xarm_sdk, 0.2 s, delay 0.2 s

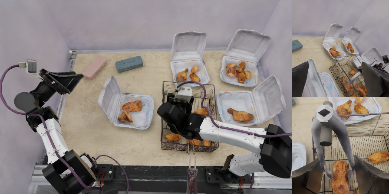R 277 -85 194, 94 -11 -34, -13 -99 -4, 51. L 292 316 377, 80 -59 13, -54 -62 57, 87. Camera -157 3 986, 50 6 -87, 3 -100 -5
right.set_servo_cartesian([277.3, -85.3, 194.2, -173.8, -70.2, -13.1])
right.set_gripper_position(495)
left.set_servo_cartesian([291.7, 316.5, 376.5, 77.4, -54.4, 64.0])
left.set_gripper_position(839)

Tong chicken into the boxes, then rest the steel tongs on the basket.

right.set_servo_cartesian([278.9, -94.7, 252.6, -174.6, -70.1, -12.9])
right.set_gripper_position(244)
left.set_servo_cartesian([291.9, 316.6, 376.3, 77.4, -54.4, 64.0])
left.set_gripper_position(850)
